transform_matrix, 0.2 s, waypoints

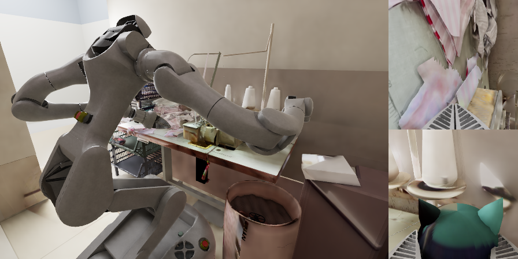R 691 -350 128, 83 39 -41, 43 -90 0, 93. L 355 210 62, 85 -24 -47, 46 -13 88, 0. Camera -385 -627 443, 72 61 -34, 65 -76 0
right matrix: 0.367 0.427 0.826 0.691 0.176 -0.904 0.389 -0.350 0.913 0.003 -0.407 0.128; gripper: 0.093
left matrix: 0.269 0.456 0.848 0.355 0.963 -0.129 -0.236 0.210 0.002 0.881 -0.474 0.062; gripper: 0.000

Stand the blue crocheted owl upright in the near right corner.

right matrix: 0.369 0.427 0.825 0.690 0.173 -0.904 0.391 -0.349 0.913 -0.001 -0.408 0.131; gripper: 0.087
left matrix: 0.260 0.455 0.851 0.359 0.966 -0.123 -0.229 0.206 0.000 0.882 -0.472 0.063
